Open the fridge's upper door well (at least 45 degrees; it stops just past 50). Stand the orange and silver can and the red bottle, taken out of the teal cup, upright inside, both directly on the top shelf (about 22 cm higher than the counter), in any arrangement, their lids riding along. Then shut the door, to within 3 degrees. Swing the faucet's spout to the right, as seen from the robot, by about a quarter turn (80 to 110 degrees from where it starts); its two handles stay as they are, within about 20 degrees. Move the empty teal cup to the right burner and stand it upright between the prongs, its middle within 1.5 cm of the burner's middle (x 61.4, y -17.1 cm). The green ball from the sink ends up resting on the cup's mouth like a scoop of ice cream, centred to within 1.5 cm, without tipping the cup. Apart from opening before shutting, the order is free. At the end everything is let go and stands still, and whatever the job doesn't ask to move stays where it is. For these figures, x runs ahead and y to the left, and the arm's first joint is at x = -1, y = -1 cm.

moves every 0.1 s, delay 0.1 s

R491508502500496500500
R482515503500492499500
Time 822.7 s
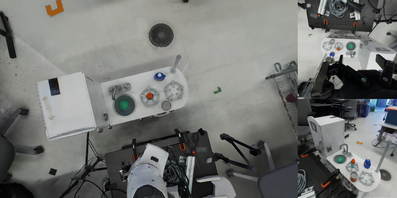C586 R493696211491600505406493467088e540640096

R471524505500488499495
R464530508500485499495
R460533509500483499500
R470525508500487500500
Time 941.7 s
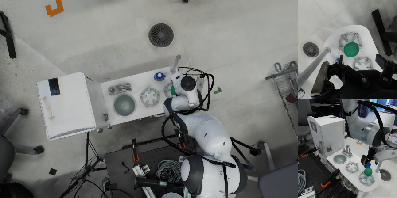C586 R543828285501600500476500403087e552682201

R499497496
R500497498
R501498499
hold
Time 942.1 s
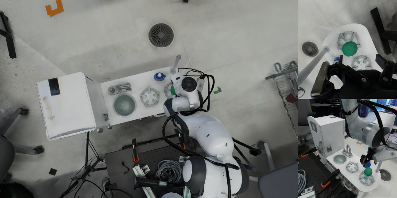C586 R543828284499600500475500403087e554681200

hold
hold
hold
hold
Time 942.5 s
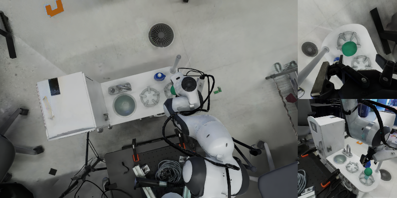C586 R543827283499600499475499403087e554681200

hold
hold
hold
hold
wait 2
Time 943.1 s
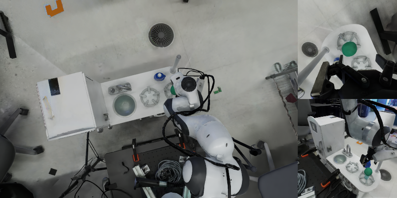C586 R543827283500600499475499403087e554681200

hold
hold
hold
hold
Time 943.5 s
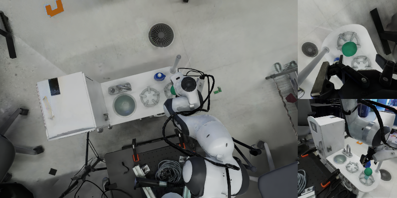C586 R543827283500600499475499403087e554681200

hold
hold
hold
hold
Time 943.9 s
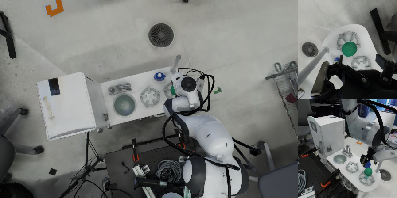C586 R543827283500600499475499403087e554681200

done
